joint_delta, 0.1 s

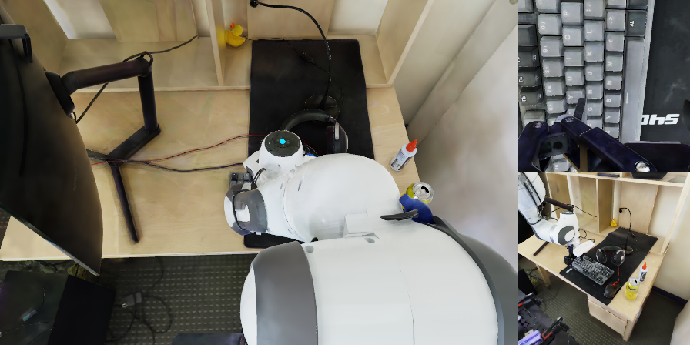R joints -7 22 11 -136 -9 157 -77, 499 47 51, 0 1 -100, -100 5 0, 89. Camera 167 87 936, 45 0 -89, 0 -100 0

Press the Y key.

R509529488513486520513500
